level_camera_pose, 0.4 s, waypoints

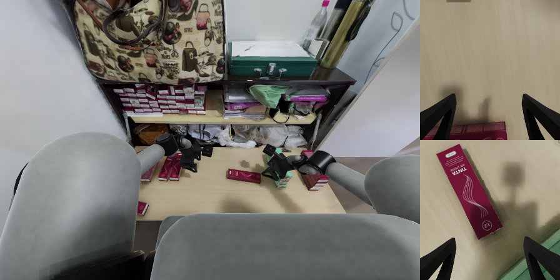R 271 599 387, -44 84 32, 60 1 80, 69. L -64 584 401, 31 95 -5, -18 1 -98, 68. Base. Camera 718, 0 72 70, 100 0 0
R568650347456584532560501580069 L484646350531595495482501402068 B500500500

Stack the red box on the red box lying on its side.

R567651347454584529554501584070 L477645350531595495483500401070
